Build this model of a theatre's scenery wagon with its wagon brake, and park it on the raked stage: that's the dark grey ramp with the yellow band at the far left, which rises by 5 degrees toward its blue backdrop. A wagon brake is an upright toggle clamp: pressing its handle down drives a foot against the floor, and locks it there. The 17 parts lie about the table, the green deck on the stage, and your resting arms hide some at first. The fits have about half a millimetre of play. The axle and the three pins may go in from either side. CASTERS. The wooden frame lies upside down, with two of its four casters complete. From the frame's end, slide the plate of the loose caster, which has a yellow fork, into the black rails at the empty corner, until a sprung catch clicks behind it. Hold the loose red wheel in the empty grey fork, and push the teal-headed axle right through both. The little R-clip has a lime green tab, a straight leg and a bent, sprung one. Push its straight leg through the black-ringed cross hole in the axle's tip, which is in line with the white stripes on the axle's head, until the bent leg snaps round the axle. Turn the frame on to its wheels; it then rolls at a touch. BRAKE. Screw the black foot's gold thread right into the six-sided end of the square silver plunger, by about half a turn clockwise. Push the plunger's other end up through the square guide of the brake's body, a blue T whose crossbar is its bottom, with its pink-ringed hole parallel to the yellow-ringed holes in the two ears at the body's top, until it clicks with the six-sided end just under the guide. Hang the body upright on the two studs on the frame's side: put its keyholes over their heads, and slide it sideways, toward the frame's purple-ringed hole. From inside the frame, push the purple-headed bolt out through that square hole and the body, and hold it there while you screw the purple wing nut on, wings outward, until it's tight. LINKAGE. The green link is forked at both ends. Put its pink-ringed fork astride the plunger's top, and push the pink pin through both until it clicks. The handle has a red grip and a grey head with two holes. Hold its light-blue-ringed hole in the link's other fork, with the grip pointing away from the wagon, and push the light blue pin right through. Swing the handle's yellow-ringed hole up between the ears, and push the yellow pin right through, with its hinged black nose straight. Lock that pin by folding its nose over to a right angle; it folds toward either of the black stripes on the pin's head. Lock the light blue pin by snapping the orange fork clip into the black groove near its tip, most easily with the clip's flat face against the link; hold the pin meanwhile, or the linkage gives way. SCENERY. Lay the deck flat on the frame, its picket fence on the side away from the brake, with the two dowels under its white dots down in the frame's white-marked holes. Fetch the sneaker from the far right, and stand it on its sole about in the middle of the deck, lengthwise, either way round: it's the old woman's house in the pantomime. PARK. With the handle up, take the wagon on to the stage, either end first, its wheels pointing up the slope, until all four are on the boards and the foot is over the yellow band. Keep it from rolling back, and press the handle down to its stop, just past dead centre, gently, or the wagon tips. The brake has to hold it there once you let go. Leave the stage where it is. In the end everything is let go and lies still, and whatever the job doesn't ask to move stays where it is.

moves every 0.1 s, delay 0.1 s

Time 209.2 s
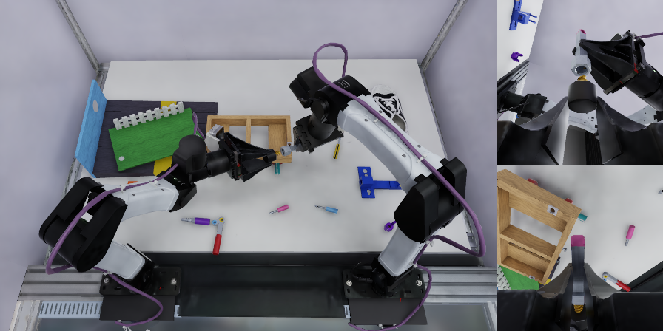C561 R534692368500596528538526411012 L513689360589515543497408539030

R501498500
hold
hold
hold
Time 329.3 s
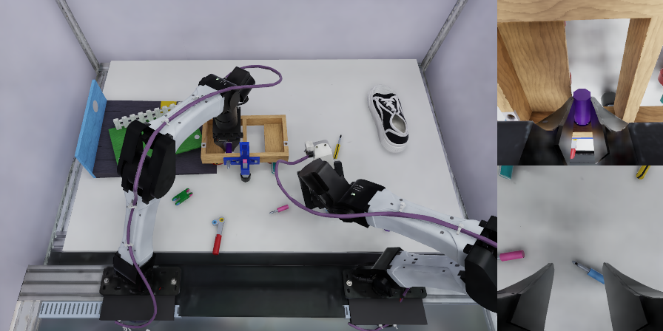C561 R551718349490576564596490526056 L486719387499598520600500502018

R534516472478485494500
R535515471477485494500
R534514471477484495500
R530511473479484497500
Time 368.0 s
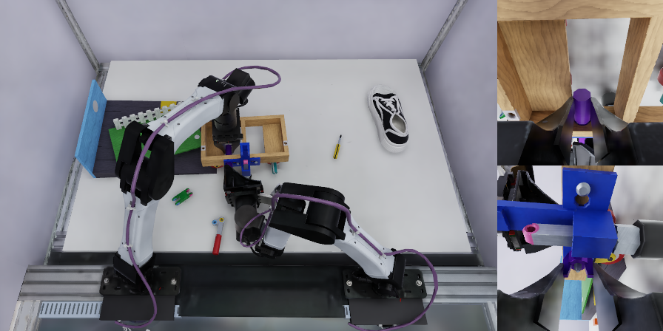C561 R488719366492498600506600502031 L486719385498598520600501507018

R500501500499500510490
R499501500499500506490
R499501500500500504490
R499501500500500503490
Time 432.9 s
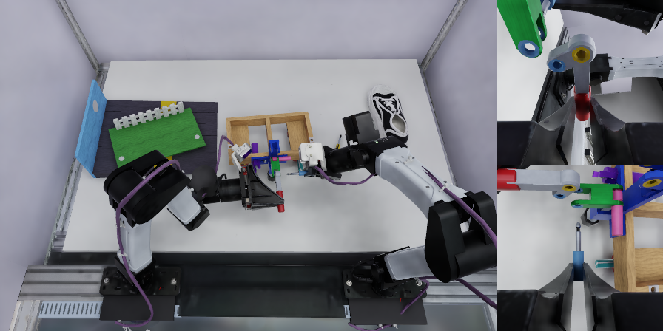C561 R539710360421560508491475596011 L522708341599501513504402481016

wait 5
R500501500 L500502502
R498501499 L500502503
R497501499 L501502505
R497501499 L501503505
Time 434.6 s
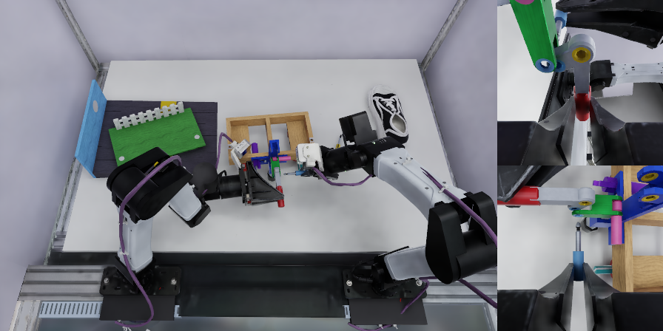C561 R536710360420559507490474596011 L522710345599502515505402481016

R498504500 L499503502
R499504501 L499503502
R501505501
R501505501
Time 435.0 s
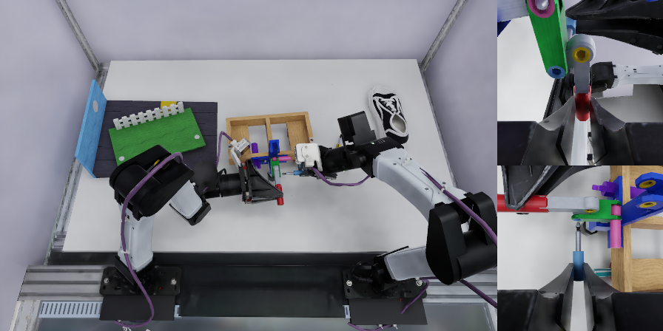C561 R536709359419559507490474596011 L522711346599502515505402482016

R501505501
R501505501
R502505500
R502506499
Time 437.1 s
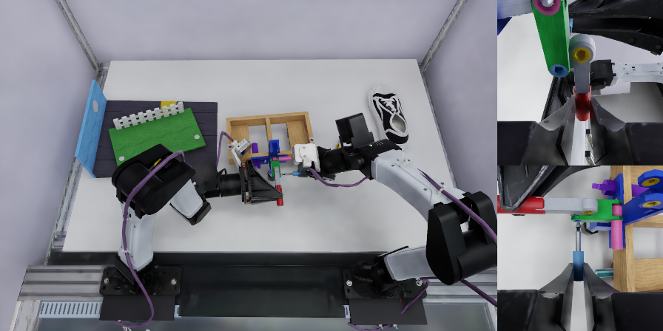C561 R535710359420559508491474596011 L522711346599502513504401483016

L500497500
L500497500
L500497500
L500497500
L500497500
L500497500
L500497500
L500497500
L500497500
L500497500
L500497500
L500497500
L500497500
L500497499
L500497499
L500497500
L499497500503500499490
L500497500504500499490
L500497499503500499490
R499500500 L500497500503500499490
R498501500 L500497500503500499490
R497500500 L499497500503500499490
R496500500 L500497500503500499490
R496501500 L500497500503500499490
R496501500 L500497499
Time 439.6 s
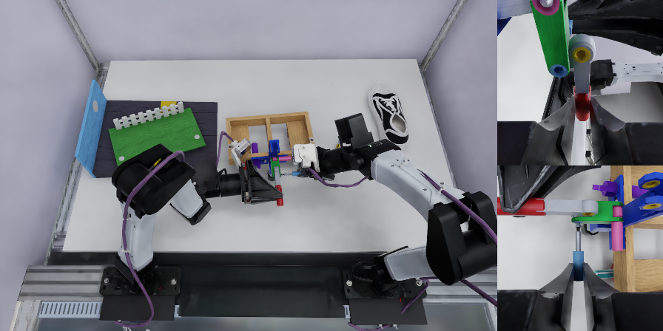C561 R535710359420559508491474596011 L522711346599502513504402483016

R496501500 L500496500
R496501500 L500496500
R496500500 L499496500
R496500501 L500496500
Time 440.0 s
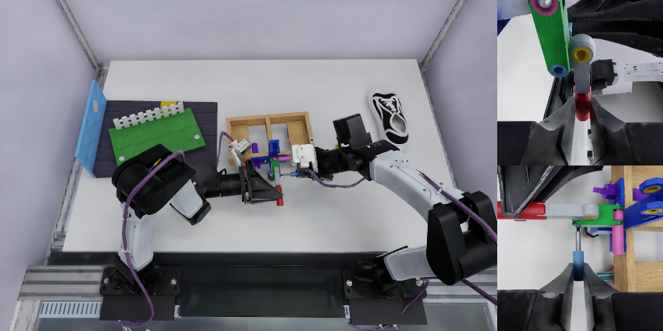C561 R534710359420559508491474596011 L522711346599502513504402482016

R495500500 L500496500
R495500500 L500496499
R495500500 L500497499
R496500500 L500497500
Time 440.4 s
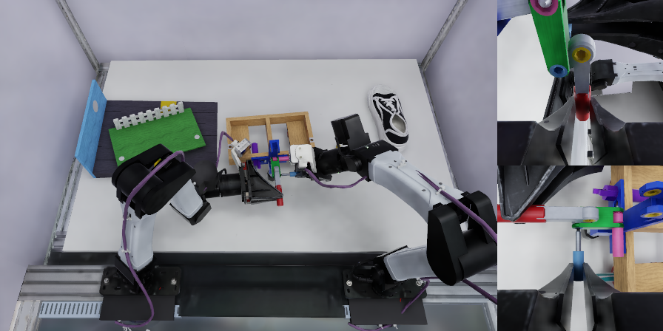C561 R533710359420560509491474596011 L522711346599502513504402482016

R496500500 L500496500
R497500501 L500496500
R497500500 L500496500
R497500500 L500497500
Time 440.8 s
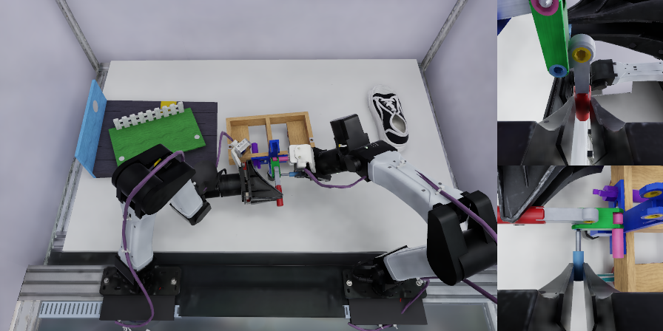C561 R532711359420560509491475596011 L522711346599502513504402482016

R498499501 L500497500
L500497500
L500497500
L500497500
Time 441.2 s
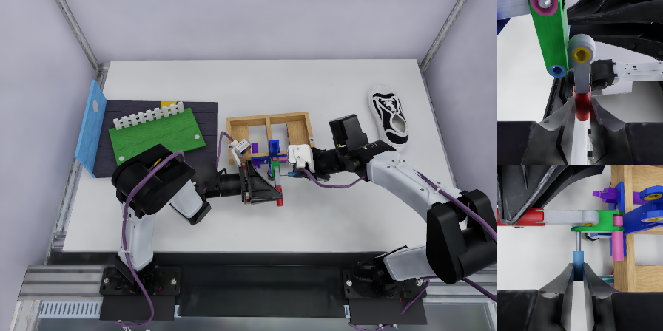C561 R532711359420560508491475596011 L522711346599502513504402481016

L500497500
L500497500
L500497500
L500497500
L500497500
L500497500
L500497500
L500497500
L500497500
L500497500
L500498500
L500498501
L500498500
L500498500
L500498500
L500498500
R498499500 L500498500
R496499500 L500497500
R494499499 L500497500
R492498499 L501497500
R491498499 L501497500
R491498500 L501498500
R491498500 L500498501
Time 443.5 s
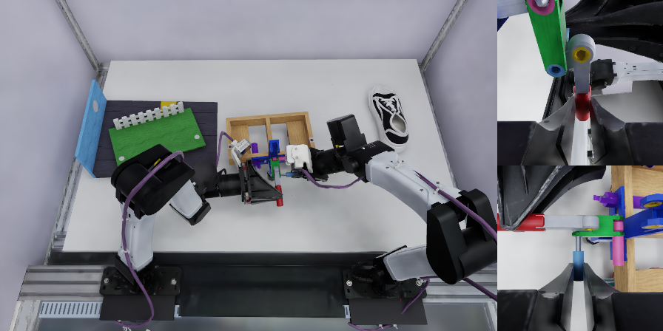C561 R530710359420559508491475596011 L522711346599501513504402481016

R492498500 L500498501
R492498500 L500498501
R493499500 L500498500
R493499500 L501498500
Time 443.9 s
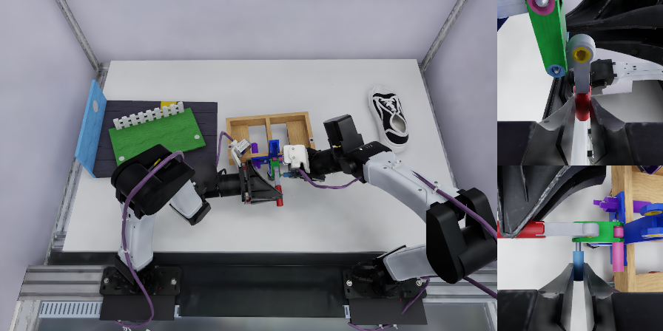C561 R529710359420559508491475596011 L522711346599501513504402481016

R493499500 L500498500
R493498500 L500498500
R493498500 L500498501
R494498500 L500498500
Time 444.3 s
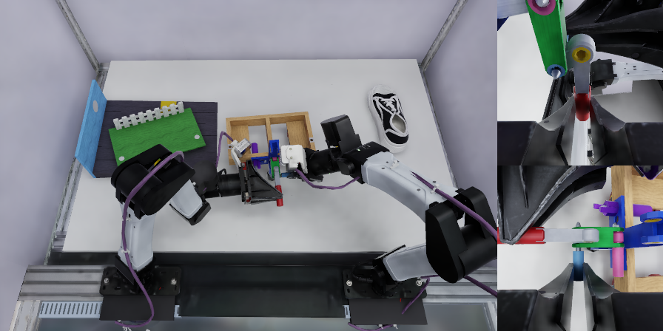C561 R527710358420559508491475596011 L522711346599501513504402481016

R495499500 L500498500
R497499500 L500498500
R497499500 L500498500
R498499500 L500498500
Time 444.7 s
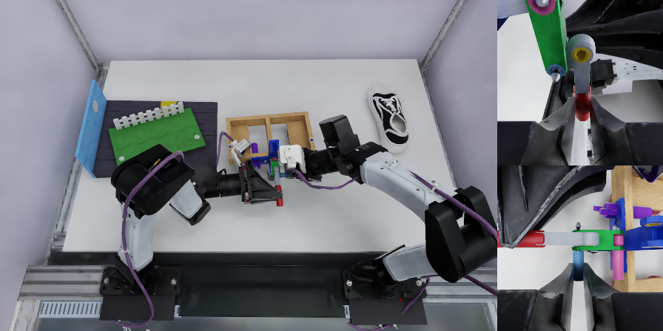C561 R527710358420559508491475596011 L522711346599501513504402481016

R499500501500501498490 L500498501
L500498501
hold
hold
L500498500
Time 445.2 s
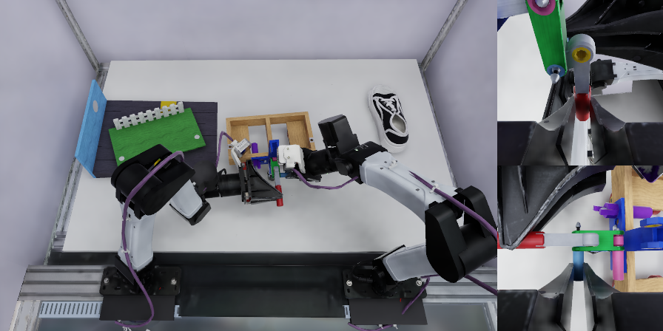C561 R527710358420560508492475596011 L522711346599501513504402481016

L500498500
L500498500
hold
L500498500
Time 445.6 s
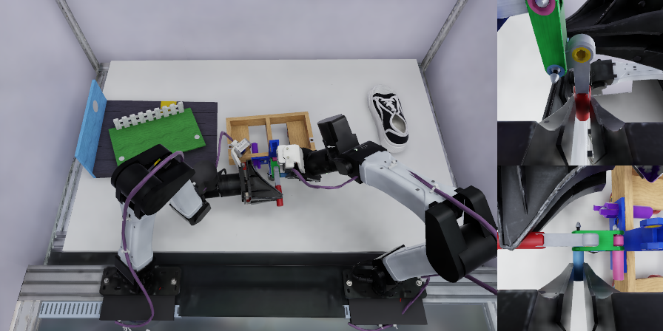C561 R527710358421561509492475597011 L522711346599502513504402481016

L500498500
L500498500
L500498500
L500498500
L500498500
L500498500
L500498500
L500498500
L500498500
L500498500
L500498500
L500498500
L500498500
L500498500
L500498500
L500498500
L500498500
L500498500
L500498500
R500500500500500500517 L500497500
R500500500500500500518 L500497500
R500500500500500500516 L500498500
L500498500
L500497500
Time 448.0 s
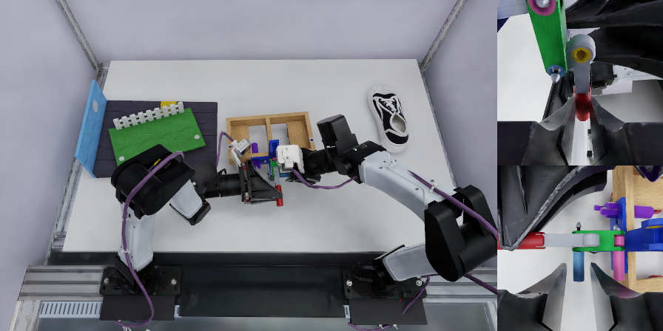C561 R526711358421561508491476597028 L522711346599502513504402481016

L500497500
L500497500
L500497500
L500497500
R511491498 L500497500
R522483497 L500497500
R529475499499506501508 L500495501
R533468502498512502508 L500493501501500497490
R527470503496517503508 L500489501
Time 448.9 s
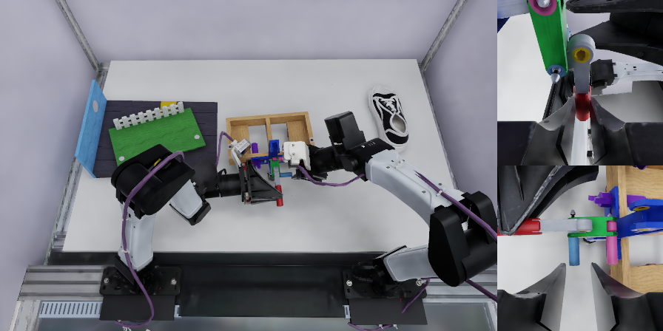C561 R533705360422561514497474596035 L522711346599502513504402482016

R522476504493522503500 L500485501
R520481507492526503500 L500482502
R521484511491529503500 L500478503501500497490
R523484515492531503500 L500477505
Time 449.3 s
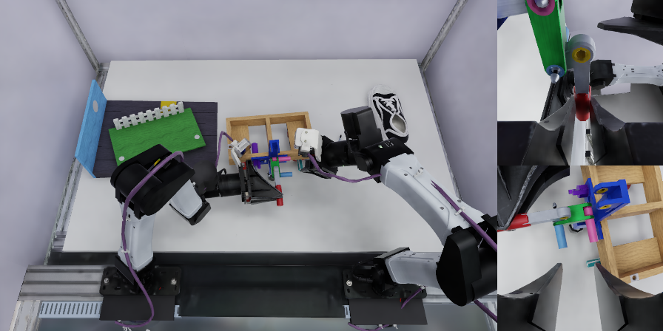C561 R537699361424560526516478596037 L522709346599500513503402482016

R523485519494533503500 L500478506
R523486521495533503500 L500482508
R522487522496534504500 L500485509497500502490
R523489522497534504500 L501489510495501503490
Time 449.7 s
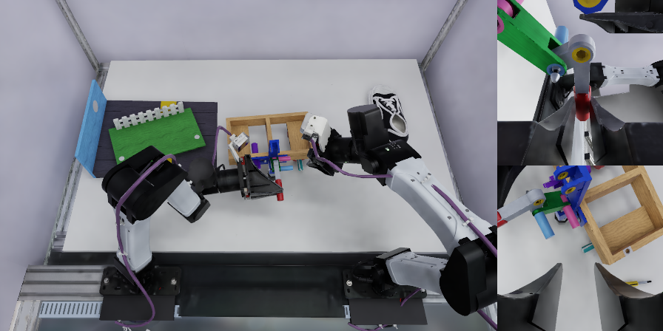C561 R542697364432561540539485591037 L521703347599495514499403478016

R523490523498534504500 L501493509493502505490
R523492522498534504500 L502499505492503506490
R523495522498533504500 L502503501491503506490
R523499522498533504500 L502505498491504506490
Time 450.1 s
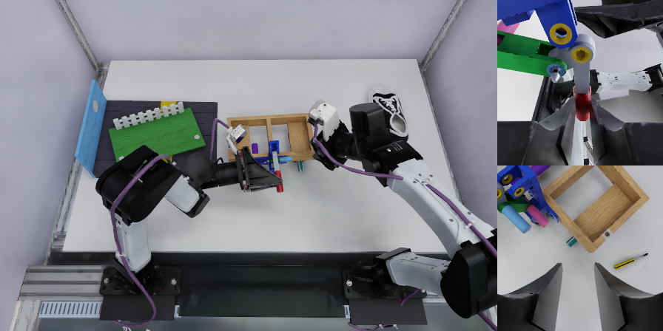C561 R548696370447562557567490574037 L521699350598493516497403477016

R522502522498533503500 L502505498492504506490
R522508522498533503500 L502505498492504506490
R522513521498533503500 L502505498493503506490
R521516521498533503500 L502506498493503506490
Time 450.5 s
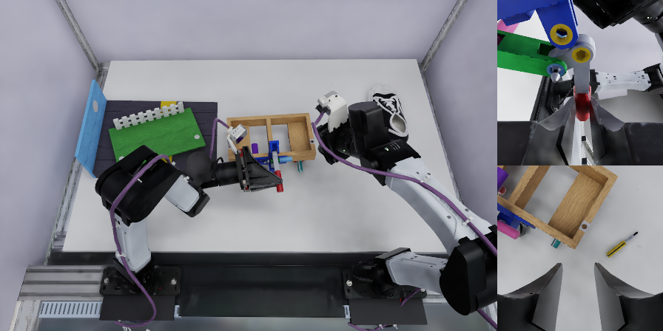C561 R552697374460564566583494555037 L521699350599493515497403478015

R522519520498533503500 L502507498494502506490
R522525518497534503500 L502508499494502506490
R523529517497534502500 L502509501495501505490
R523532516497534502500 L501510501496500504490
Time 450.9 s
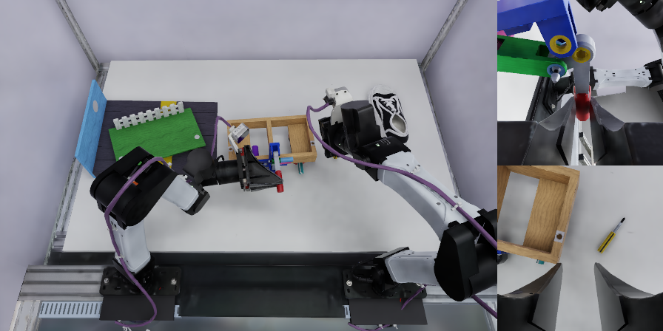C561 R556702379479566572595498530037 L521698350599496513498402480015

R524536515497533502500 L500510501496500503490
R524536514498532502500 L500510500497499503490
R523533512499529501500 L500509501497499503490
R521528509499526501500 L500509501497499503490
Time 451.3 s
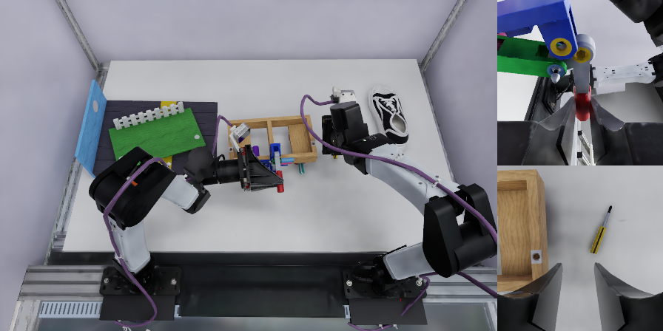C561 R560713384499569572600501500037 L521698350599497512499402481016

R518520505500519500500 L499509502497498503490
R517516504501517500500 L500507502498498502490
R516512504501515499500 L500507501498499502490
R515514504501514499500 L500507501
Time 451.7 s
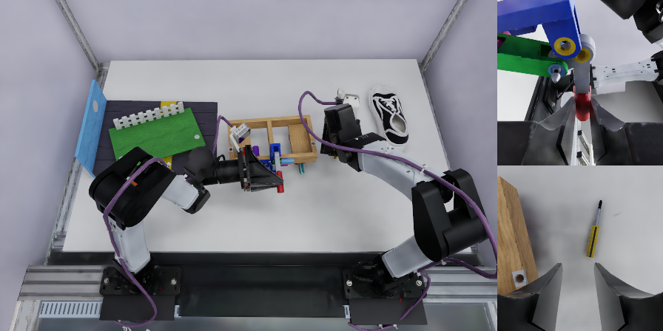C561 R562717386507570571599502488037 L521698350599497512500402482016

R515514503500513498500 L499507501498499502490
R514512504500512498500 L499506501
R514510504501511498500 L499506501
R514508505501511499500 L500506500497499502490
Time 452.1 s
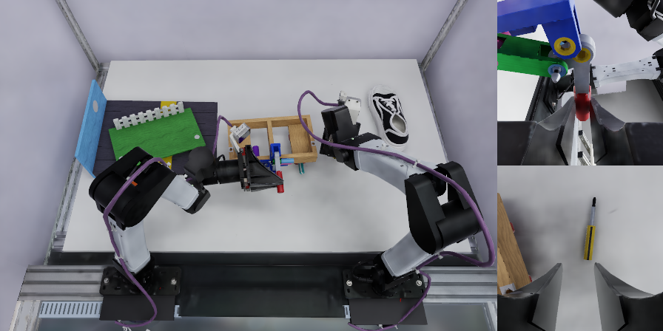C561 R563721386513572568598502479037 L521699350599497512500402481016

R514505506501510499500 L500506500497499502490
R513502505502509498500 L500506500
R513500505502507498500 L499506501
R512497505502506498500 L499506501
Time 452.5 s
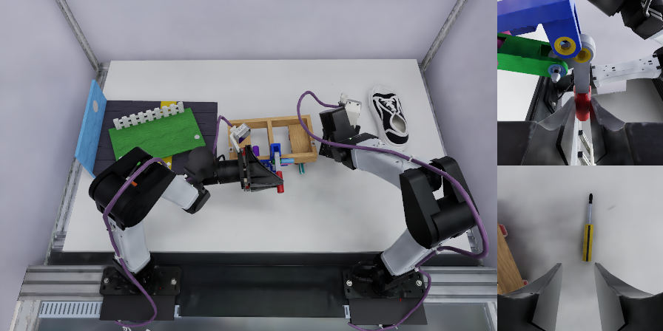C561 R564724386515573567597503475037 L522699349599498512500402481016

R512497505502506498500 L499505501
R512497505502506498500 L499505501
R512498504502505497500 L499504501
R511498503502505497500 L499504501
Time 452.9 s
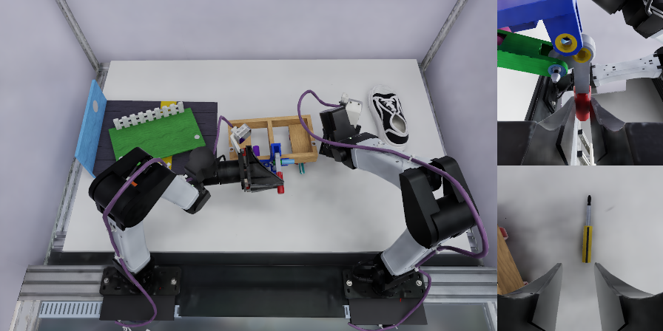C561 R564724387517572567596503473037 L522699349599498512500402482016

R507499502501503498500 L499504501
R503499501 L499504501
L499503502
L500503502
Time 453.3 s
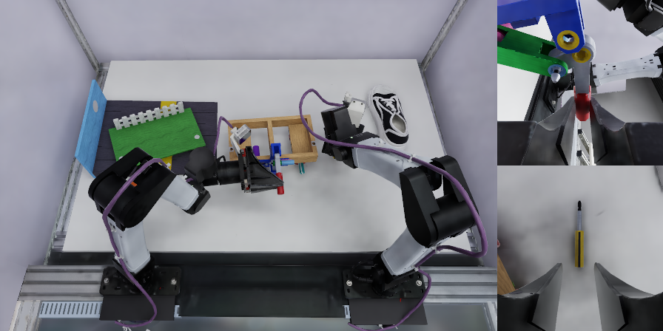C561 R567724387521571567595501470037 L522699349599499511501402483016

L500502503
L500502503
R499502501500500500487 L500501502497499500490
R499504501500500500487 L500500502496500500490
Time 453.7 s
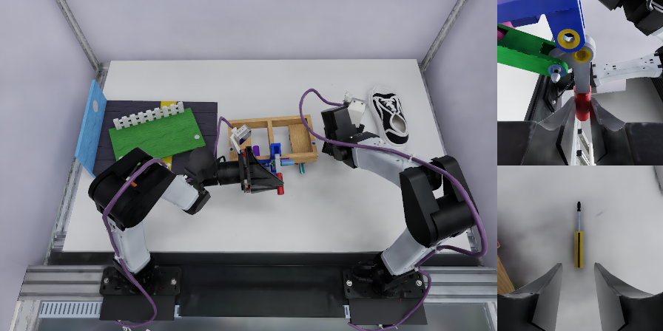C561 R567723388521571567595501470036 L522699349599499511501402483016

R500508501500500500490 L500499501494500500490
R500510501 L501498501492500500490
R501514500 L501497501490501500490
R502519499 L501496501489501500490
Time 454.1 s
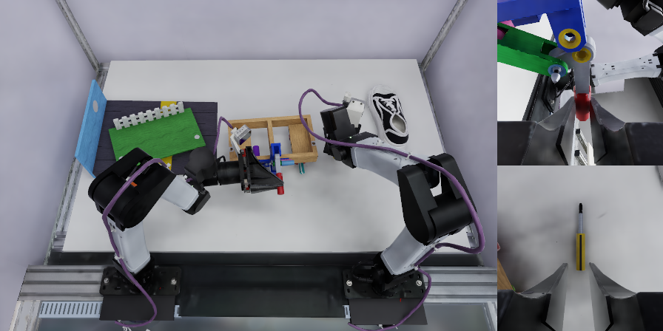C561 R566725389521571568595501470024 L522699349599499511501401485016

R502522496 L501495501488501500490
R503525493 L501495501488501500490
R503523491497500499500 L501495502490501500490
R503521491497500499500 L501494502491501499490
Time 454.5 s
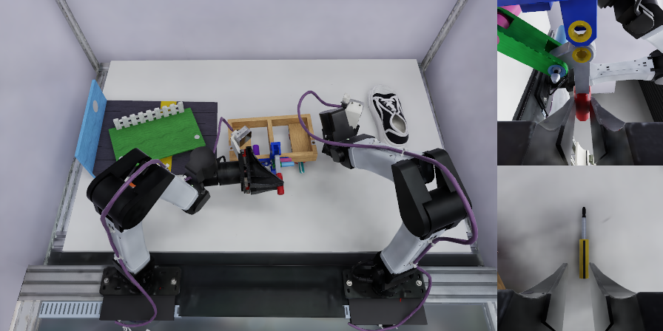C561 R566728390521570569595502469024 L522700348599501511502400495016

R503519491 L501489502494500497490
R503520490 L501484503496500495490
R504519489497500499500 L501481503499500494490
R504517489497500499500 L501479503498500493490
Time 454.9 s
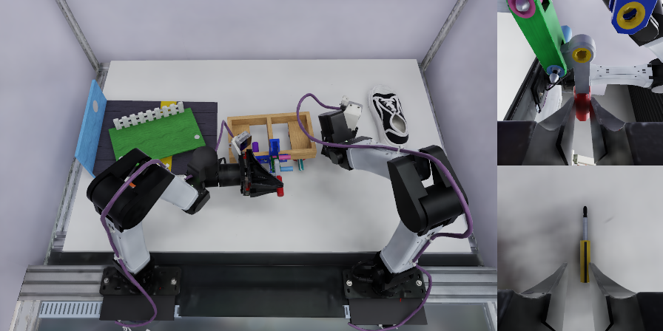C561 R566730391520570569595503469024 L521702348599507511506401508016

R504514489497500499500 L502477503497500493490
R503512489497500499500 L502476503500500493490
R504512489496500499500 L501476503503501492490
R504513488496500499500 L501475502506501492490
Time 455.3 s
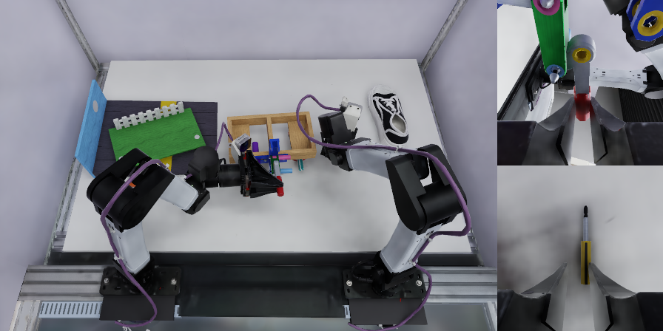C561 R566731391520569569595503469024 L521703348599508511506402517016

R504511489496500499500 L502474502507501492490
R502508492 L502474502508501492490
R501503497 L502475502508501492490
L502475502508501492490
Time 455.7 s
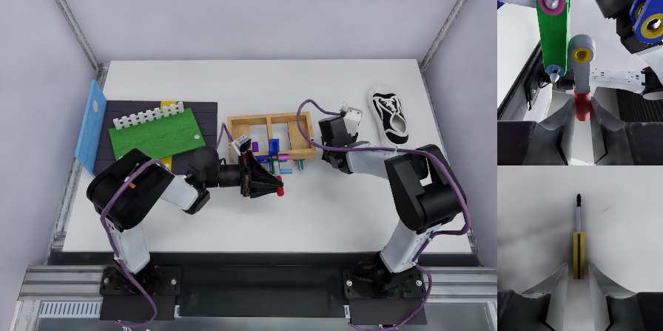C561 R567734388521571567595501469024 L521703348599508511506402519016

L501477502509501492490
L501479502508501493490
L501484501507501495490
L500492499504501498490
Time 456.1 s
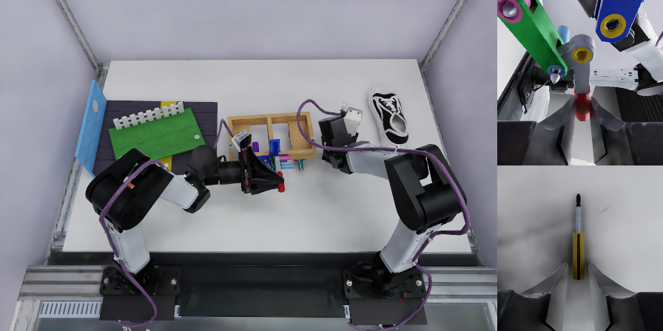C561 R567734388521571567595501469024 L522698350599502512501401514016

L500499496
L501502495
L501503495
L500503495
L500503496
L500503496
L500503496
L500503497
L499502497
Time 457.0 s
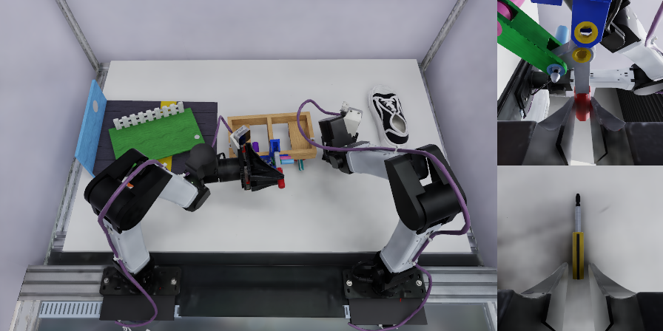C561 R567734388521571567595501469024 L522696351599501514499401511016

L499502497
L499502498
L499502498
L500501498
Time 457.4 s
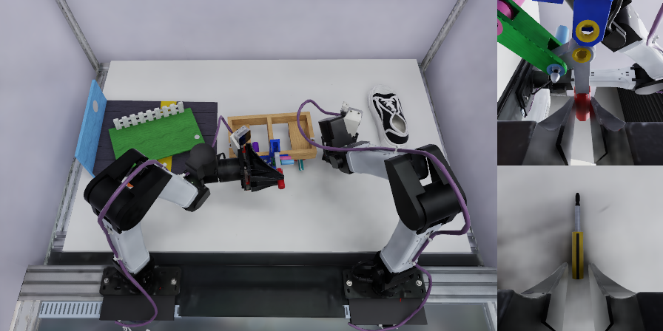C561 R567734388521571567595501469024 L522697350599501513500401511016

L500501499
hold
R499499500500499500476
R499500500500499500476
R499500500500499500485
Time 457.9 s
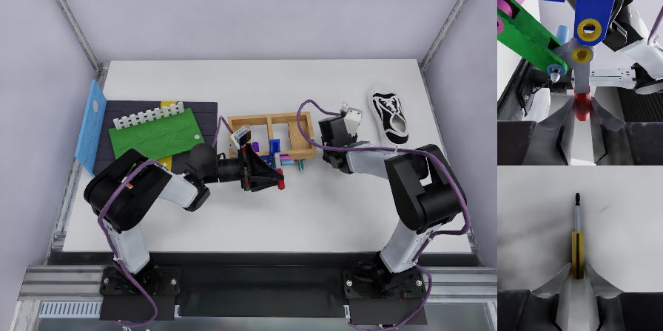C561 R567734388521571567595501469014 L522697350599501513500401511016

R499499501501499500489
R499500500500500500489
R499500500500500500489
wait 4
R499485500
R500470500501499500490
R497458498501492500490
R494448500503486500490
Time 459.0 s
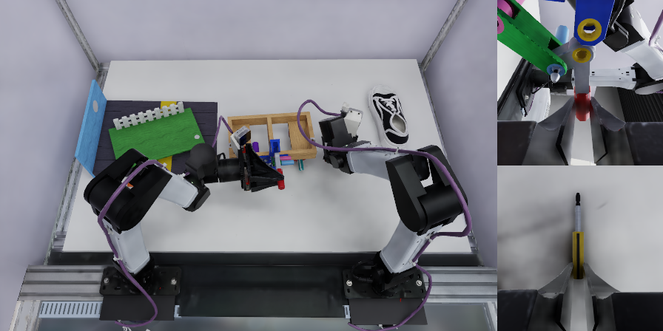C561 R567732386521573565595499470011 L522697350599501513500401511016

R490446503506478500490
R490451502506474499490
R490459500506471498490
R490464497505470497490
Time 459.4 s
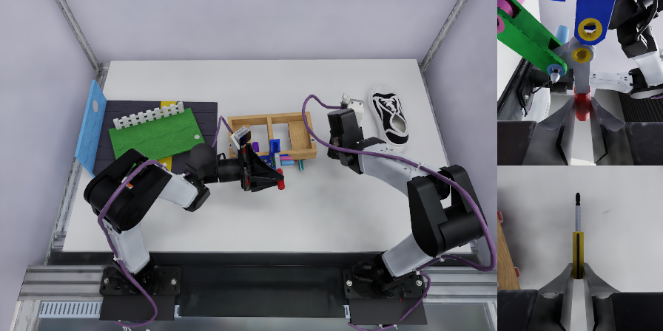C561 R565721385509570570599501486011 L522697350599501513500401512016

R489469495504469497490
R489472492504468497490
R489475491503468497490
R488476491504468497490
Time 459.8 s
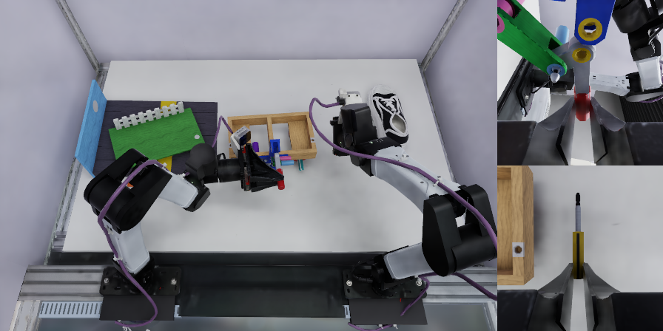C561 R564712384490568573599500513011 L522697350599501513500401512016

R487476491504467497490
R486475492505467498490
R486473493506467499490
R485469495507467499490
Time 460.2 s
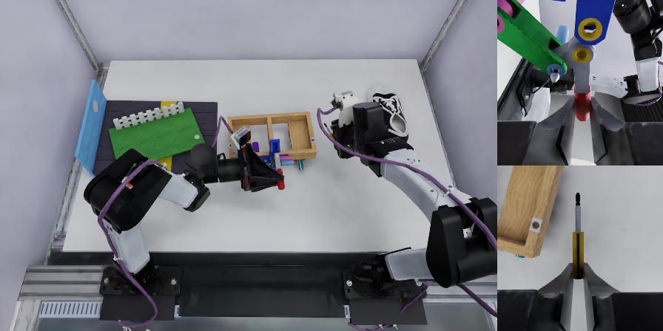C561 R562710381473569567592498539011 L522697350599501513500401512016

R484466496509466500490
R483465497510466500490
R484467495510466501490
R484469494509466501490
